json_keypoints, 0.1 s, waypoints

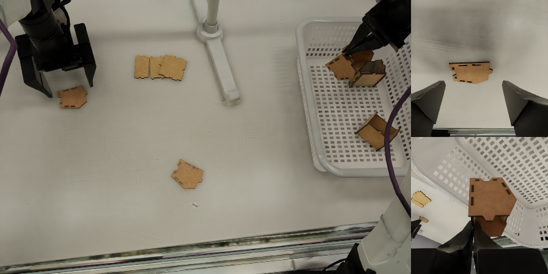R 419 -325 171, 15 22 -96, -70 -66 -26, 2. L 405 219 35, 1 -2 -100, 30 -95 2, 77. Camera 21 5 719, 37 -9 -93, -2 -100 9
{"right": {"points": [401.1, -350.9, 286.9, 426.5, -317.3, 174.0, 410.7, -332.2, 168.2]}, "left": {"points": [404.4, 221.8, 154.6, 419.8, 172.6, 35.8, 390.2, 265.4, 33.5]}}

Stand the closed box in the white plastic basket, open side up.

{"right": {"points": [403.0, -347.1, 241.6, 418.6, -325.4, 124.2, 402.5, -337.0, 121.6]}, "left": {"points": [405.0, 222.1, 154.0, 420.0, 174.6, 34.4, 389.2, 267.2, 33.5]}}
